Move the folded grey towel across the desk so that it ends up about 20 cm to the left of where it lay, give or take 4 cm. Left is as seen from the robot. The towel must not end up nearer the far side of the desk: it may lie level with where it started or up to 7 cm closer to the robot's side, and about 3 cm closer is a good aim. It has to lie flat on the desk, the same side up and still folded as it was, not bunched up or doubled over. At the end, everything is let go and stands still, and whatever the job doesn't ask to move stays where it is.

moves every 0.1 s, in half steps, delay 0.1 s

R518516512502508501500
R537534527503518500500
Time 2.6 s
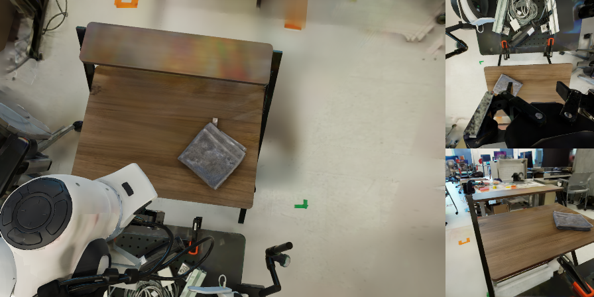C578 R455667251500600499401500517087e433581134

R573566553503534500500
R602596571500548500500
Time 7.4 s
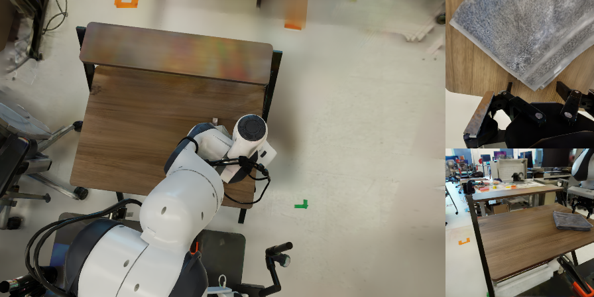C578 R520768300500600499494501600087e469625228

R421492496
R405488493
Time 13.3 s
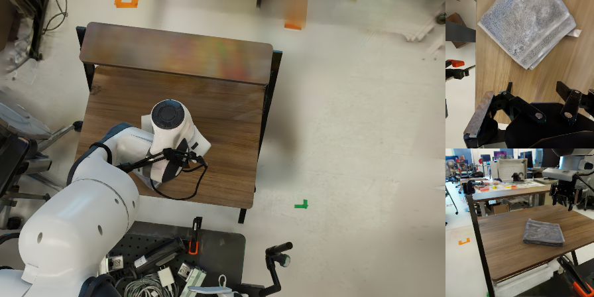C578 R474745302500600500494500600087e445601218

hold
R502506501
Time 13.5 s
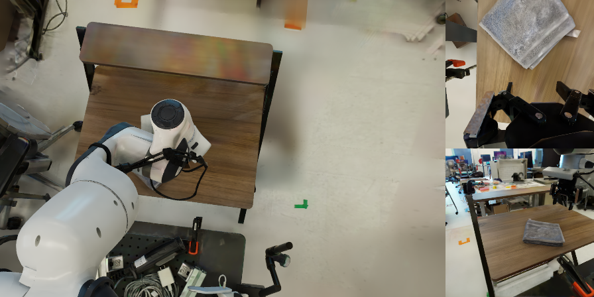C578 R474744302500600500494500600087e445601218

R500506503
R502506504
R502506504
R502506504
R502504504
R502504504
R502504504
R502504504
R501504506
R501502506
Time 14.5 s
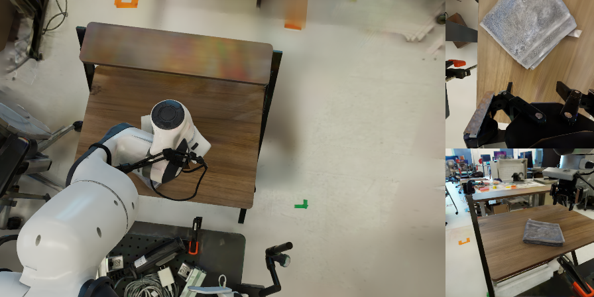C578 R474744301500600499494501600087e445601218

R502502507
R502500507
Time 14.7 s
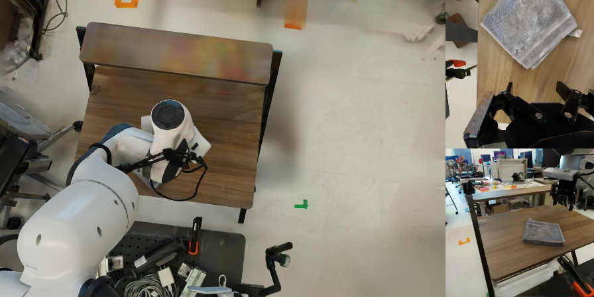C578 R474745301500600499494501600087e445601218

R501500506
hold
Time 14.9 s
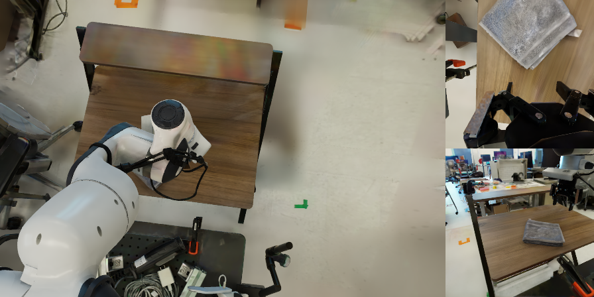C578 R474745302500600499494501600087e445601218

hold
hold
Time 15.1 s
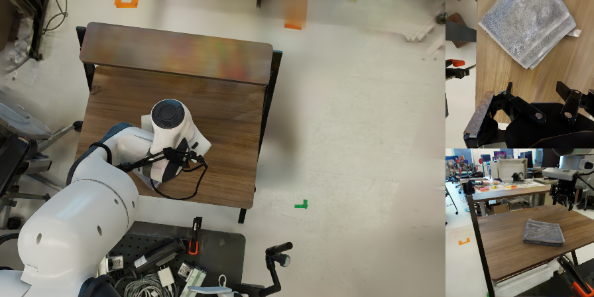C578 R474745302500600500494500600087e445601218

hold
hold
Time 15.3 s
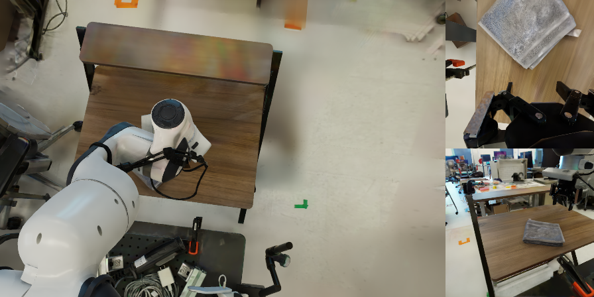C578 R474745302500600500494500600087e445601218

hold
hold
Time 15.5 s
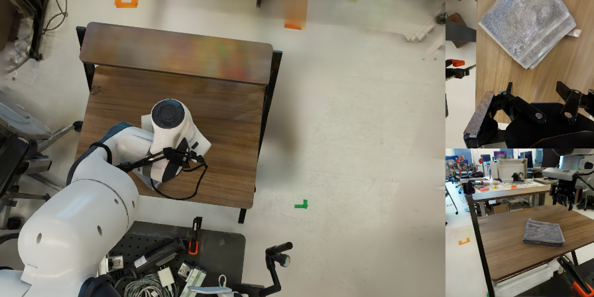C578 R474745302500600500494500600087e445601218

hold
hold
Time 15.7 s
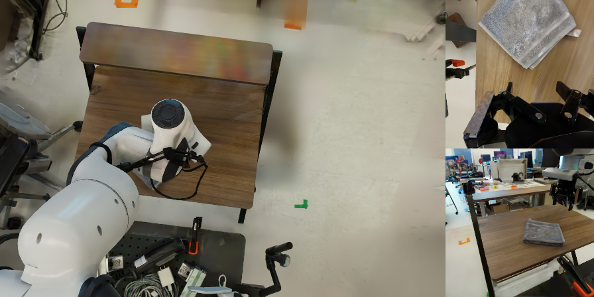C578 R474745302500600500494500600087e445601218

hold
hold
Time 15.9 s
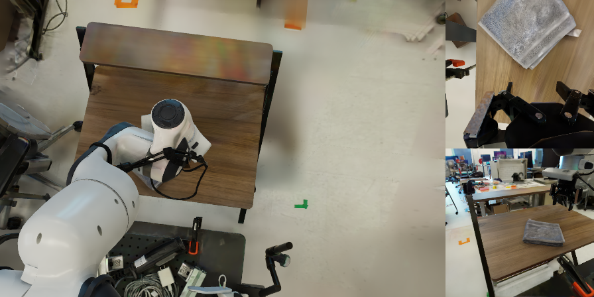C578 R474745302500600500494500600087e445601218

hold
hold
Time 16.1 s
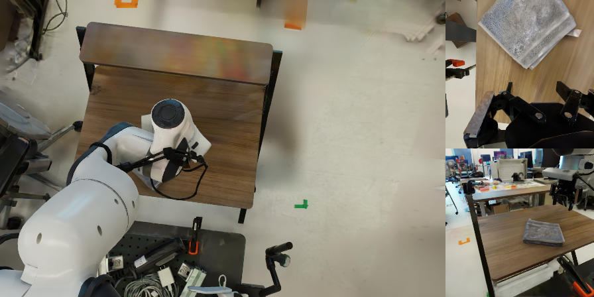C578 R474745302500600500494500600087e445601218

done
